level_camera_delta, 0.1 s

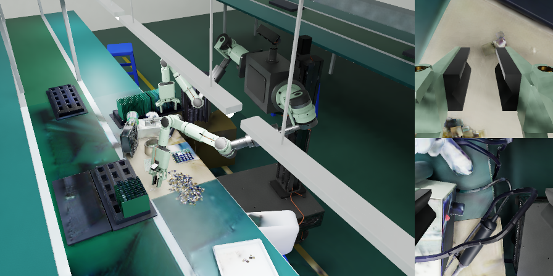R -250 1178 2034, 0 100 2, 94 -1 34, 75. L -260 1243 1408, -18 94 -27, -81 1 58, 21. Camera 1282, 0 56 83, 100 0 0

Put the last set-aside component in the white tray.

R500500500 L485488495494491504502
